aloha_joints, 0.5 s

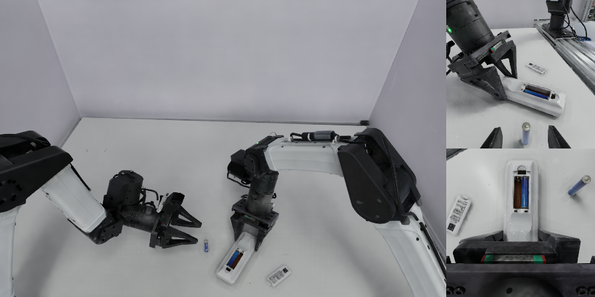R joints 44 135 103 -68 -25 73, 241 -65 15, -42 19 -89, 50 86 -5, 50. L joints -34 115 36 55 61 21, 228 66 70, -15 -97 -22, -99 15 2, 40. Camera -165 1 671, 76 0 -66, 1 -100 2
[-0.597, 2.010, 0.624, 0.960, 1.067, 0.369, 0.42, 0.774, 2.363, 1.806, -1.194, -0.436, 1.272, 0.53]

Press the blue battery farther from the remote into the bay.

[-0.596, 2.012, 0.629, 0.939, 1.080, 0.379, 0.42, 0.774, 2.363, 1.806, -1.194, -0.436, 1.272, 0.42]
